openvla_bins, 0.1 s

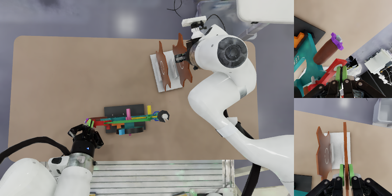R 151 -161 803, -12 -17 98, 97 -22 8, 7. L -215 97 788, -5 -58 81, -77 -50 -40, 0. Camera 1020, 6 -8 -99

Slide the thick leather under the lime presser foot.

129 129 123 119 126 127 0 128 128 128 128 128 128 0
